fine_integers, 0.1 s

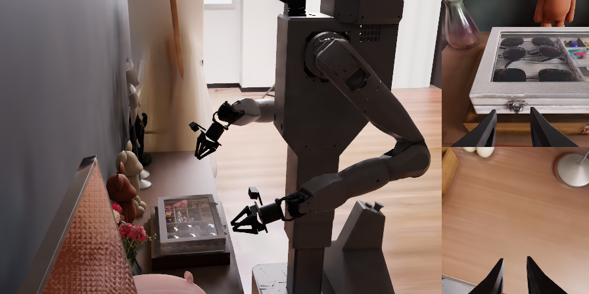R 429 -128 159, 59 17 -79, 27 -96 -1, 22. L 344 355 100, 95 3 -30, 4 -100 0, 31. Camera 541 1799 900, -10 -93 -34, -99 10 0
42932,-12837,15877,-28591,-3815,-9758,2165,34429,35455,9984,-25145,-411,-18435,3137

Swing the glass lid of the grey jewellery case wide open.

42919,-12846,15855,-28592,-3815,-9759,2189,35248,35320,8742,-25064,-415,-18580,3112
